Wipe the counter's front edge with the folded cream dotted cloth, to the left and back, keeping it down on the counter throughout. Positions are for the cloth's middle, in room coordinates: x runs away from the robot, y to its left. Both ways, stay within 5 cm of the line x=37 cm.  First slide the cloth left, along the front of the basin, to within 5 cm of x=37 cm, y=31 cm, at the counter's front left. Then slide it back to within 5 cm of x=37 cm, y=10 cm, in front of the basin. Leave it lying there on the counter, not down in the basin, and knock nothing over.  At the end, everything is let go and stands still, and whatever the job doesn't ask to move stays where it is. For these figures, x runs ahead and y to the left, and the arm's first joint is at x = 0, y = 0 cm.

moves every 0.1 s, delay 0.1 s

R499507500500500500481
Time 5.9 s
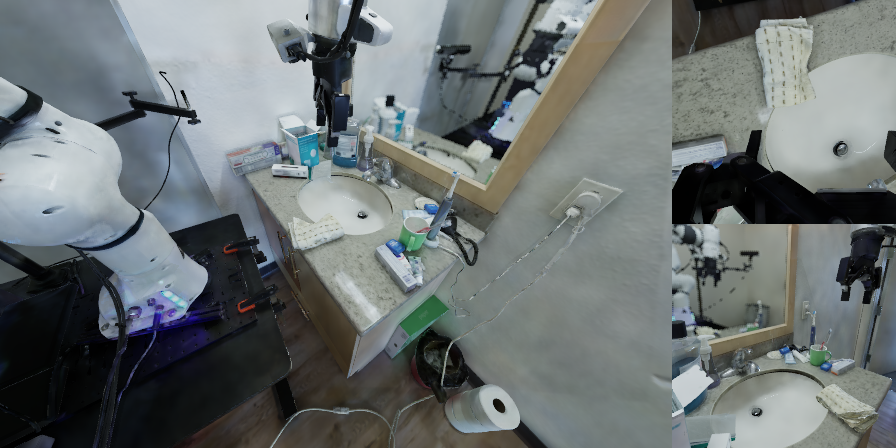C545 R494553366489599509469488594088e394465311

R498515500499499499481
R495536499498498498483
R493555500498497496493
R490572499497496495500
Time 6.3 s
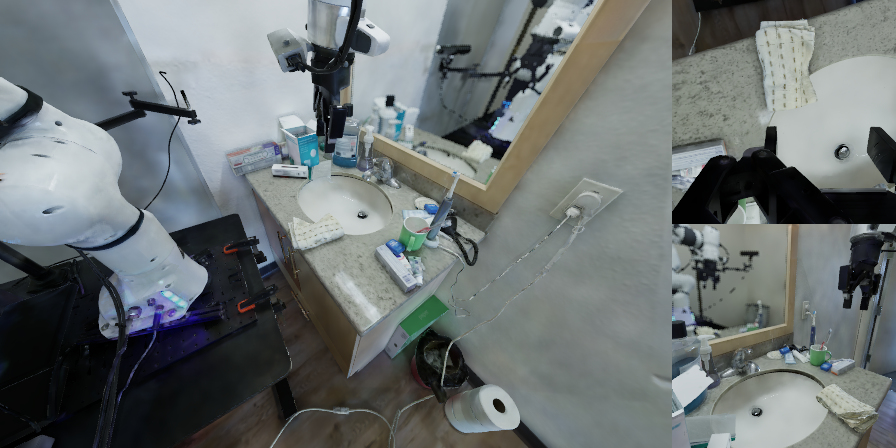C545 R493560366490599508469489594069e395465312

R488581498496495494500
R487584497496494494500
R487583497496494493500
R488580497496494493500
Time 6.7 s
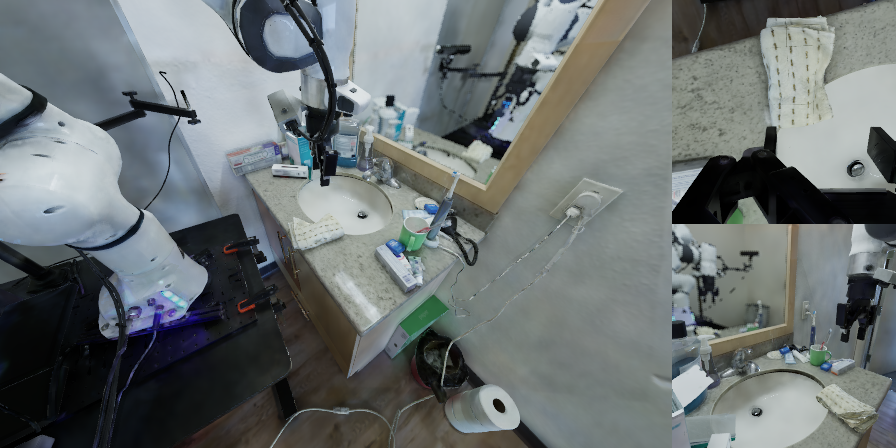C545 R489584366494600504465494593069e399465315

R489577497496494494500
R492560498497495495500
R495545499497497496500
R499524501498498497500
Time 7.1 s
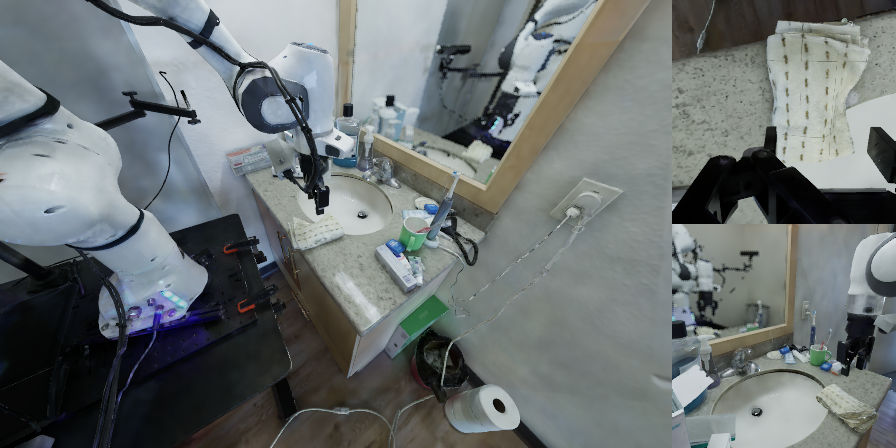C545 R486605365498600501460498591069e406465319

R501510502
R502502502
R503498501
R503498501
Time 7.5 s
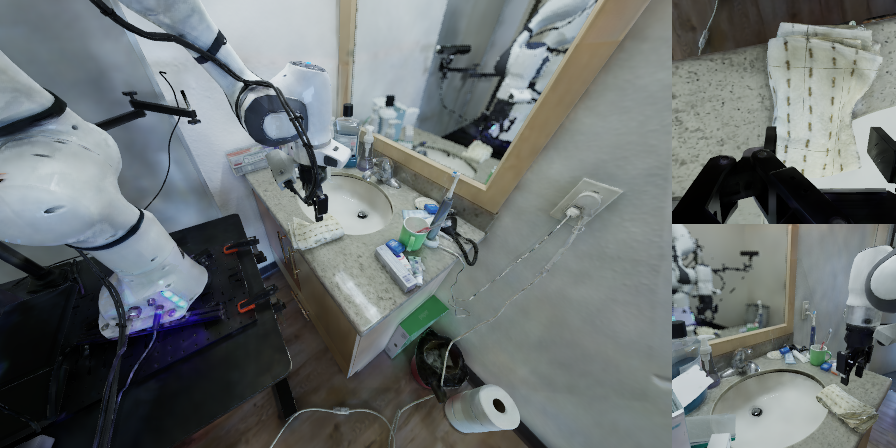C545 R485608365498600500459499591069e409466321

R502498501
R501498501
hold
hold
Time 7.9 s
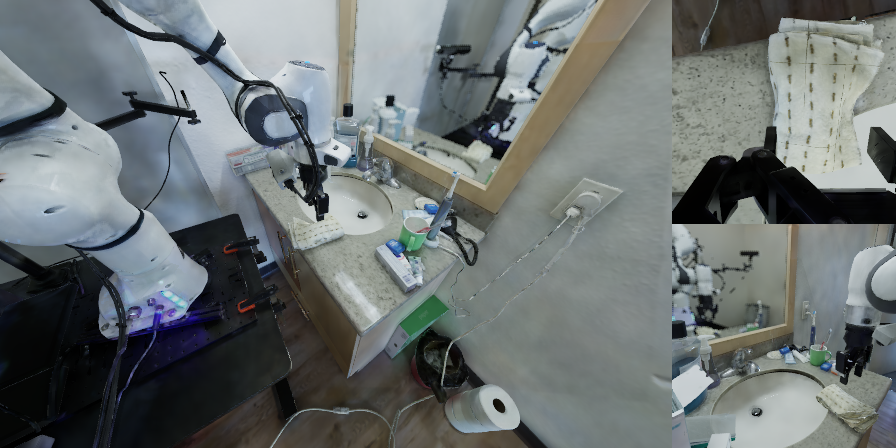C545 R486607365500600500459500591069e409466321

hold
hold
hold
R499508500
R499517501
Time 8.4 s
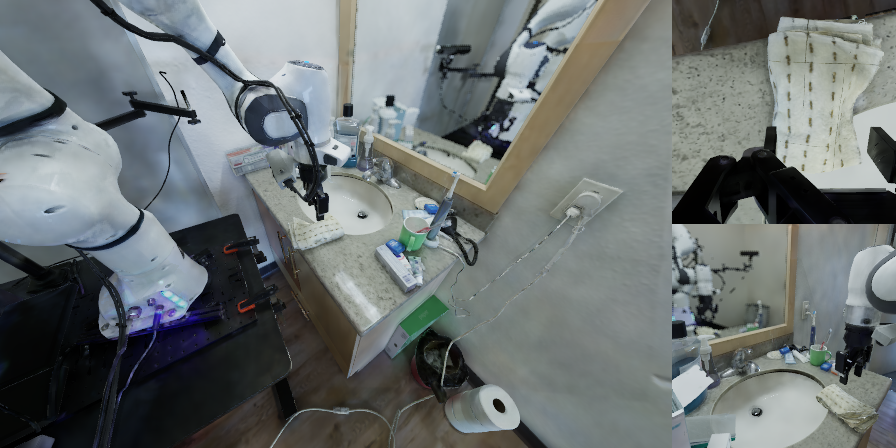C545 R486608365500600500459500591069e409466322

R499530501
R500542501
R501547501
R502548501
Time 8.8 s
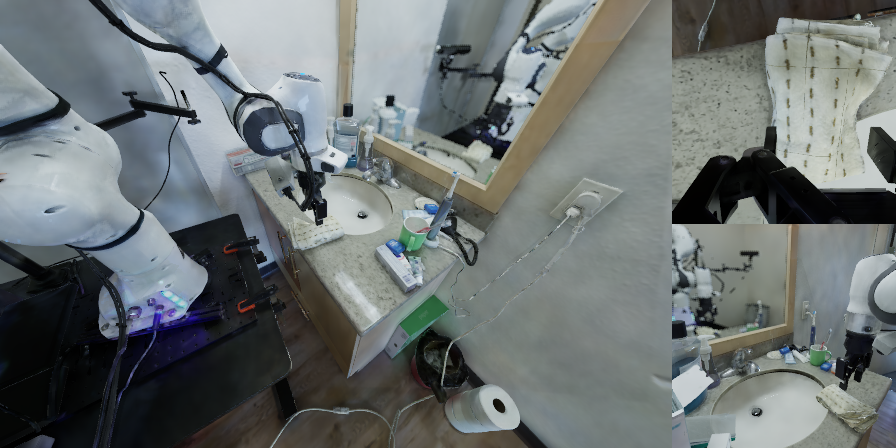C545 R485615365501600501459500591069e414467324

R503541501
R504535501
R505526501
R506520501
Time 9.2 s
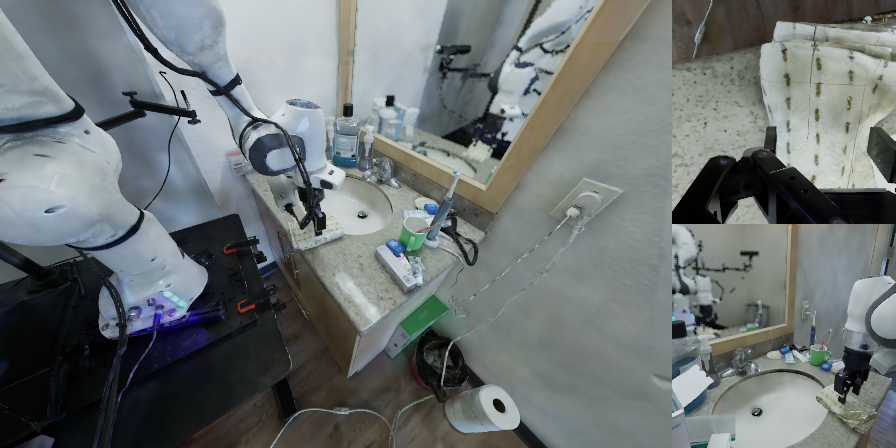C545 R484625365501600500459500591069e422469329

R504513504
R502509507
R494509514
R487509521500501501500
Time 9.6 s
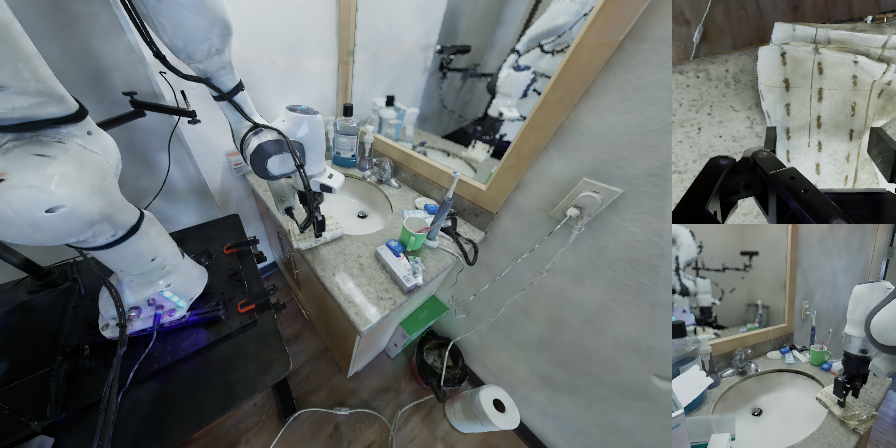C545 R484626366501600500459500591069e423470330

R476509533
R467508540500502501500
R462507546
R460507548
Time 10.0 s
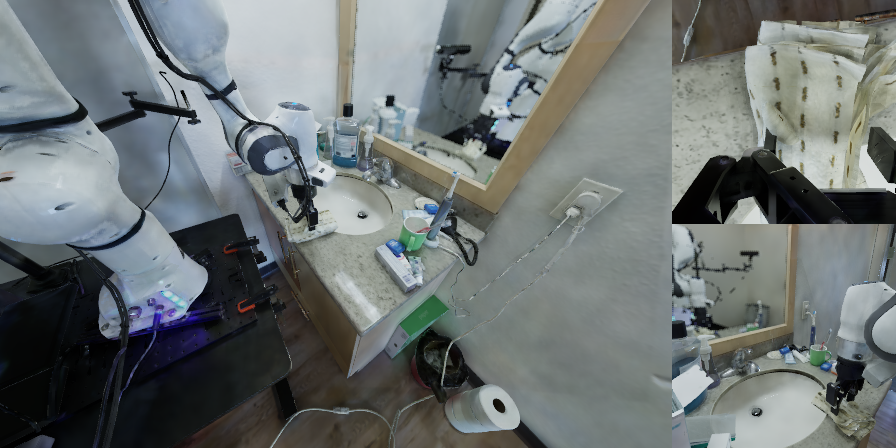C545 R475626377501600501460500592069e422470333

R461506549499502501500
R462506549
R464506549499503501500
R467507551499503501500
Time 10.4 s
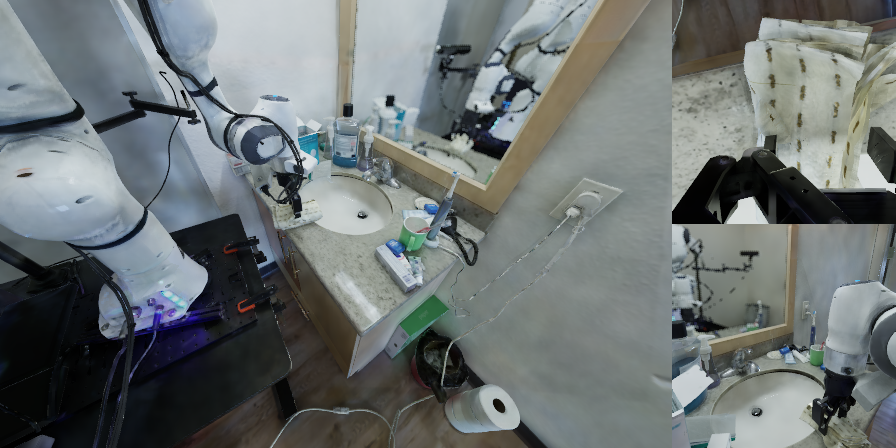C545 R462626392501600501461499592069e419470337

R469507554499503502500
R470508555498502502500
R470508556498502502500
R470509555497502502500
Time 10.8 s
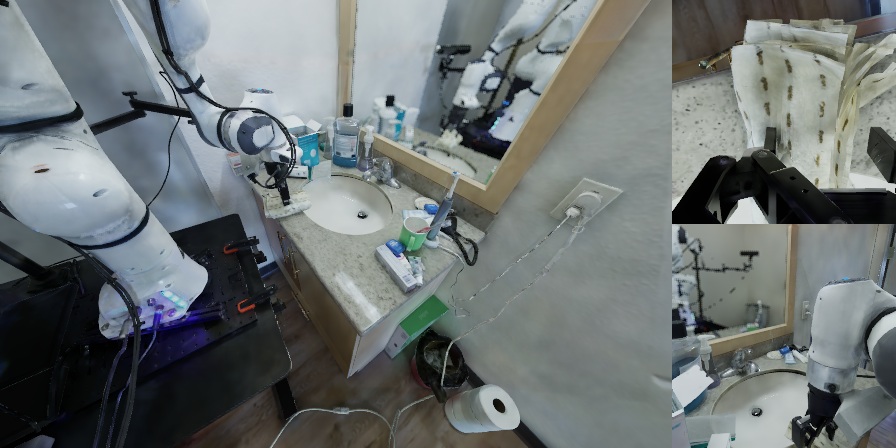C545 R451626407502600503463498593069e417471342

R470509555496502503500
R471509554496502503500
R476509548496502502500
R481510542496502502500
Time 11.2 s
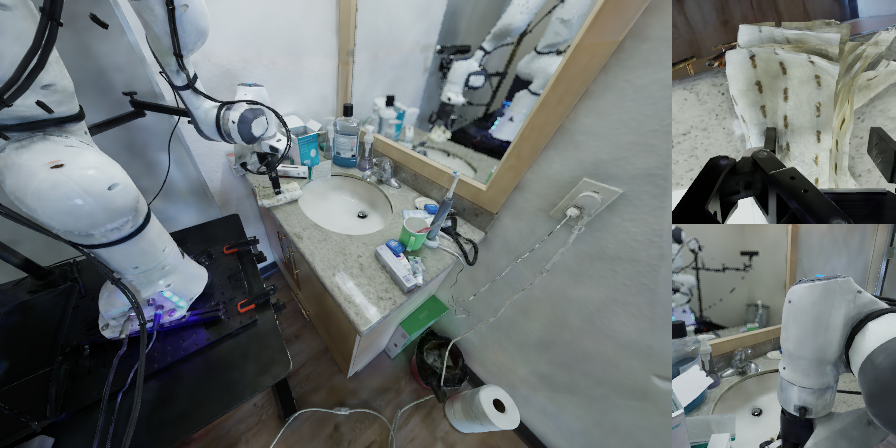C545 R441625423501600504464497593069e416473348

R488510530496502502500
R493510521496502502500
R501510509495501502500
R505509500495501501500
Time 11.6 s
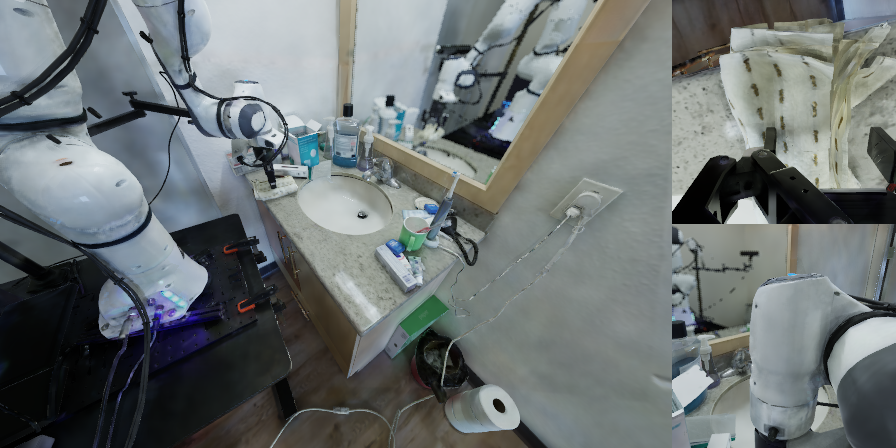C545 R437626430501600504465497594069e416475352

R512509489496501501500
R518509480496500501500
R527508464496500501500
R534508451496500501500
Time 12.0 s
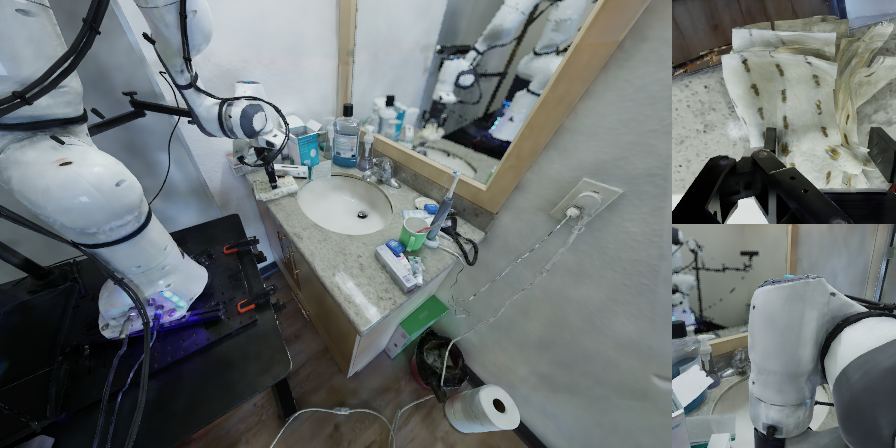C545 R439626428501600503466498594069e417475351

R540506441497499501500
R541504435
R540504432
R538503432
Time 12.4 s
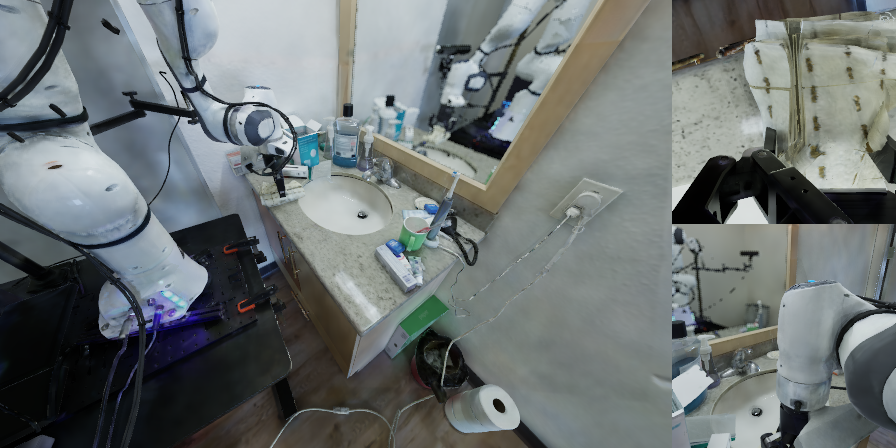C545 R451627413502600501466500594069e419473347

R535503434
R534502436
R529502444
R524502451
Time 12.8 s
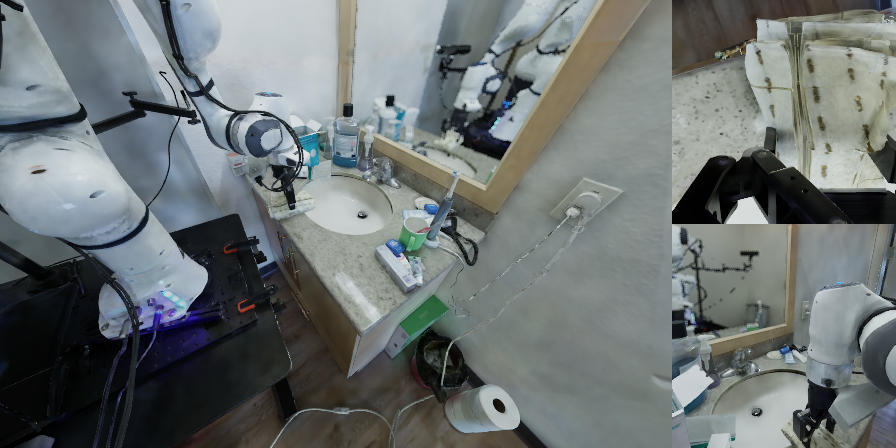C545 R462627396502600500466500594069e420472340

R517502463
R511502473
R506502483500499502519
R503502488500499502519
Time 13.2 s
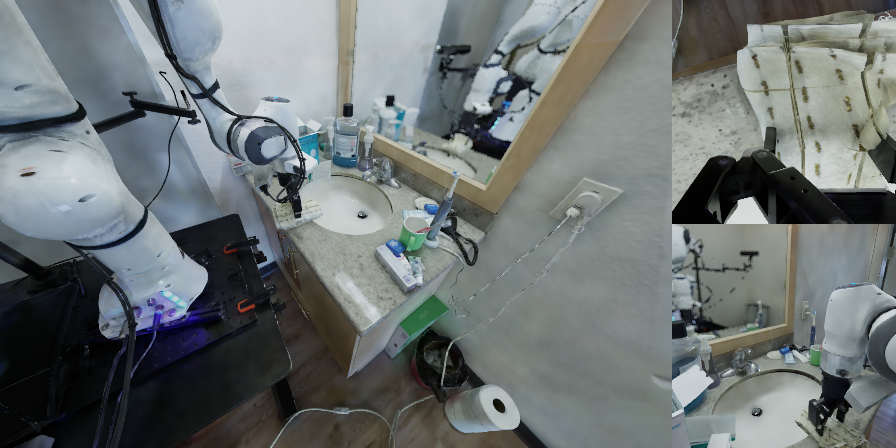C545 R466627389502600500466501594071e421471337

R502502491500500502517
R502501493500500502508
R502500495
R502500495
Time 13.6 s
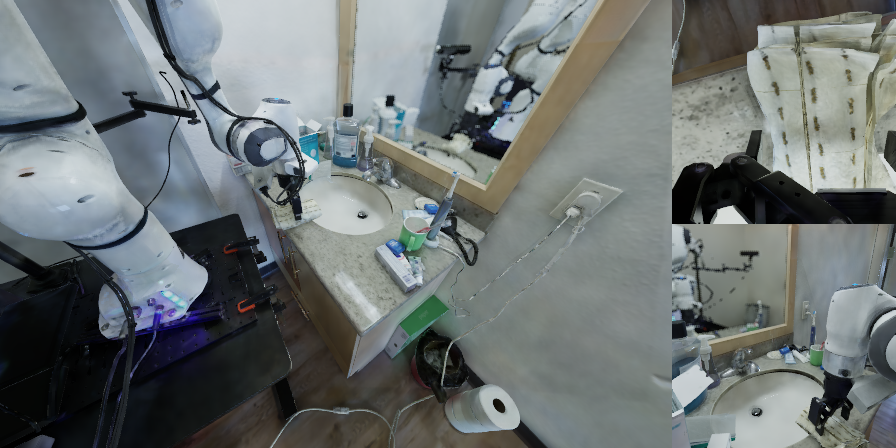C545 R466628388501600500466500594088e421471337

R502500495
R502500496
R501500498
hold
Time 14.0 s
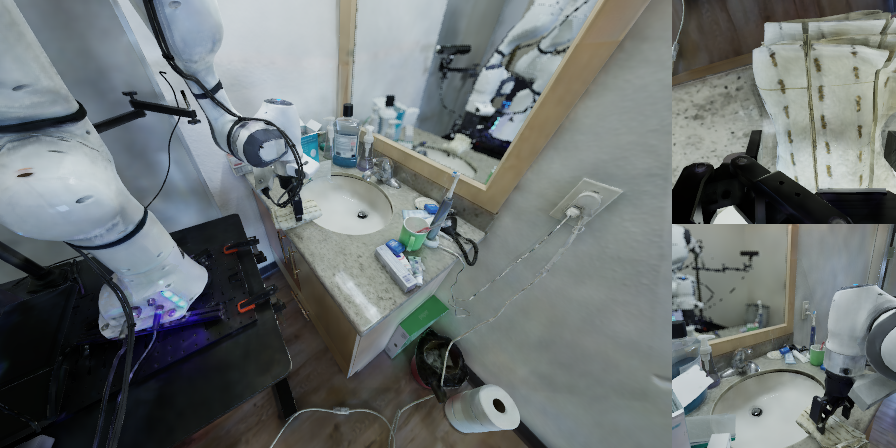C545 R467628387500600500466500594088e421471337

hold
R499498500
R499497500
R499493500
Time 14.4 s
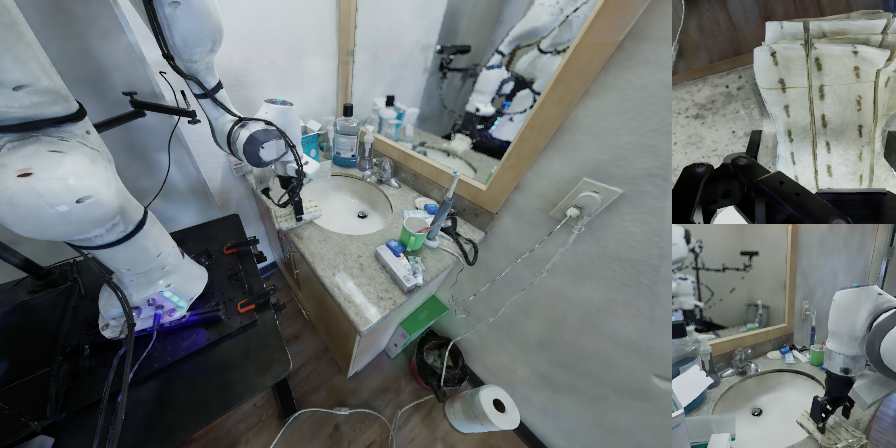C545 R467628387500600500466500594088e421471337

R499490500
R499484499
R498479500
R498468500
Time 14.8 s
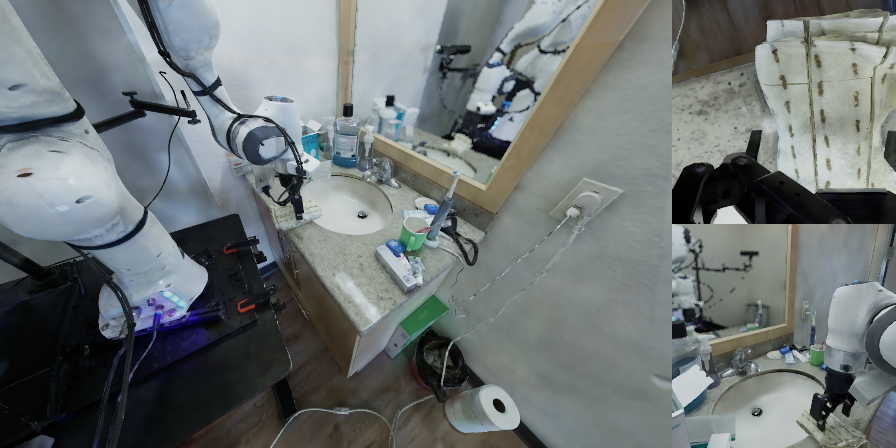C545 R467625386500600500466500594088e418469334

R497458500
R496449500
R496443501
R496449501
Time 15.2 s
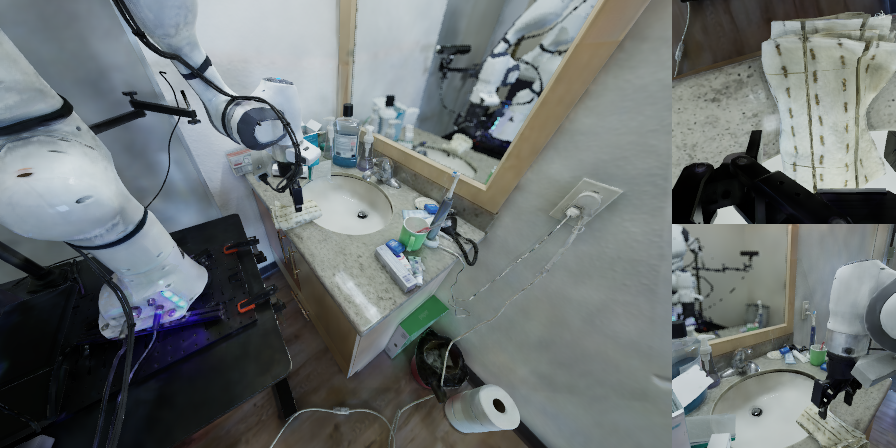C545 R467614386499600500466500594088e410467327

R496457501
R497473502
R497486502
R497495503
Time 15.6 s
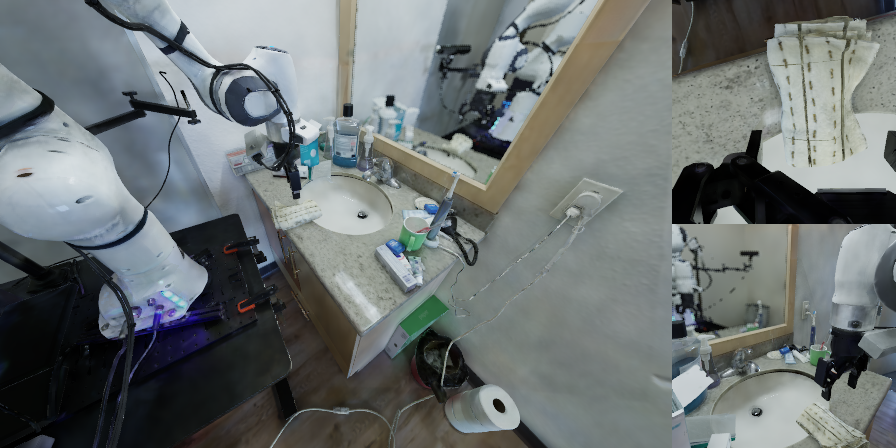C545 R468603386501600501466500594088e402465320

R496500503
R496501503
R497501503
R497500504
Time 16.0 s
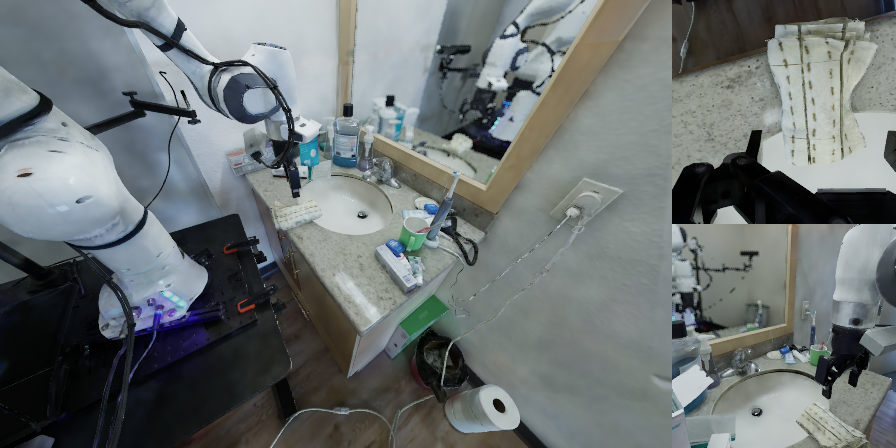C545 R467603386500600500465500594088e401465319

R498500503
R500500503
R501500502
R502500502
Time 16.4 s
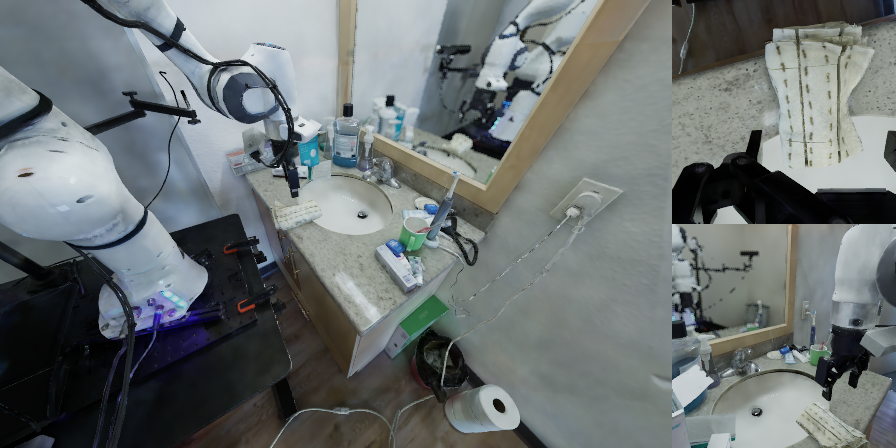C545 R466603386500600500465500594088e401465319

R502500502
R502500502
R501500502
hold
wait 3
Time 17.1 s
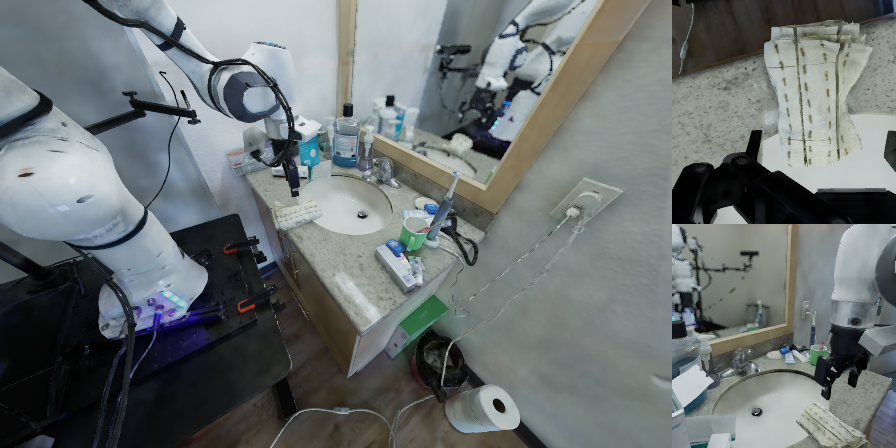C545 R466603387500600500466500594088e401465320

hold
hold
hold
hold
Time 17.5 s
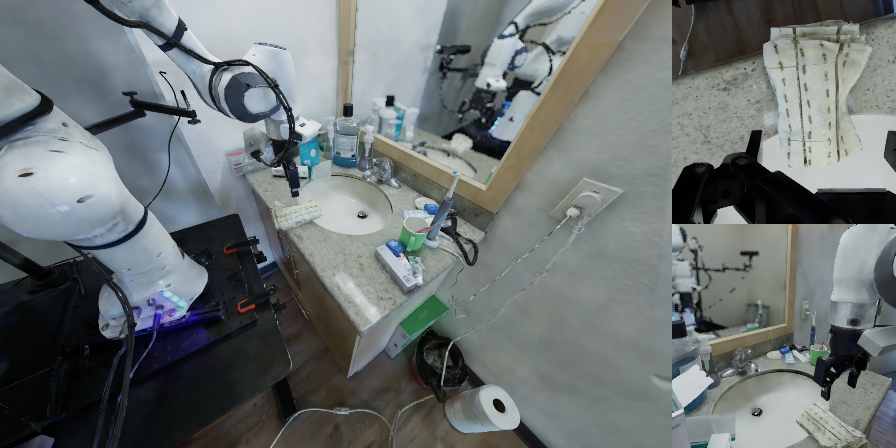C545 R466603387500600500466500594088e402465320

hold
hold
hold
hold
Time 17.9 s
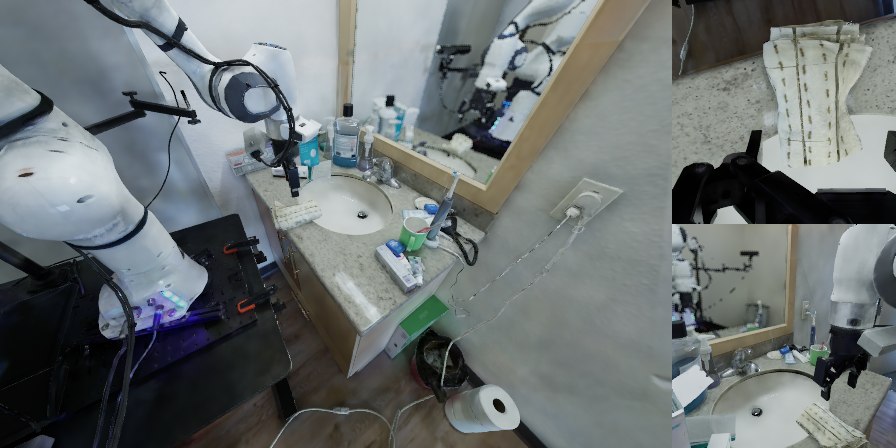C545 R466603387500600500466500594088e402465320

hold
hold
hold
hold
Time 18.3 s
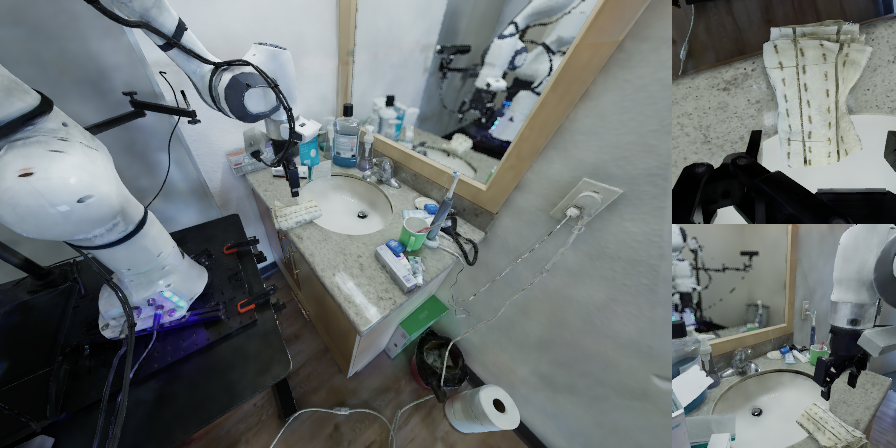C545 R466603387500600500466500594088e402465320

hold
hold
hold
hold
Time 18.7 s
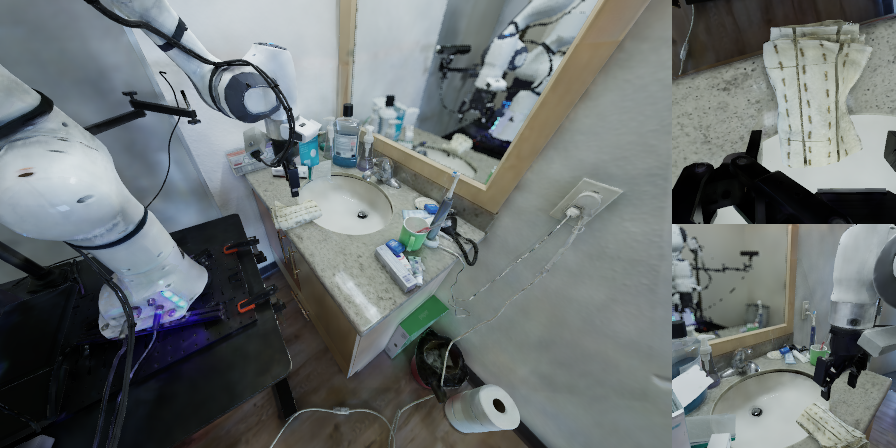C545 R466603387500600500466500594088e402465320

done
